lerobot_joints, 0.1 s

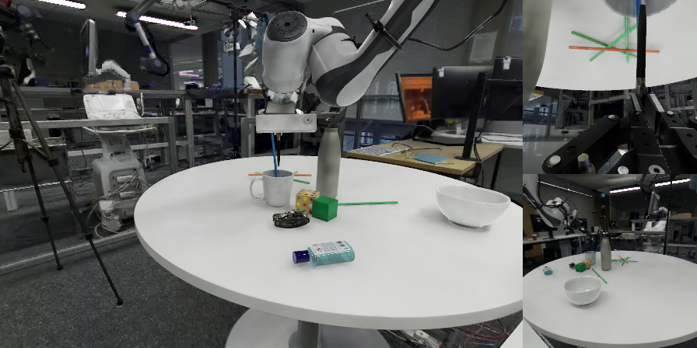R joints 38 27 -21 -106 -67 146 109, 730 149 221, 65 -44 -61, 56 83 0, 11. Camera 80 622 305, 81 -52 -26, -54 -84 1
{"j1.pos": 37.7, "j2.pos": 26.7, "j3.pos": -21.1, "j4.pos": -105.7, "j5.pos": -66.9, "j6.pos": 146.2, "j7.pos": 108.6, "grip.pos": 13}

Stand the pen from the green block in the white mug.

{"j1.pos": 39.8, "j2.pos": 30.8, "j3.pos": -22.2, "j4.pos": -101.0, "j5.pos": -69.6, "j6.pos": 142.6, "j7.pos": 113.5, "grip.pos": 0}
